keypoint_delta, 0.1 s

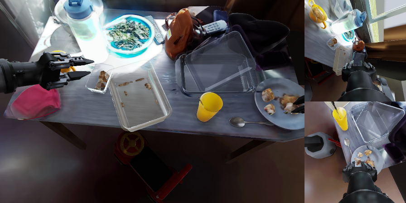R 472 594 275, -19 98 9, 40 -1 92, 28. L -171 417 312, 68 52 51, 45 -85 27, 39. Camera 697, -1 89 45, 100 1 0

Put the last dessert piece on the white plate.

R506509500503500505500499496 L503498495498495506497503500
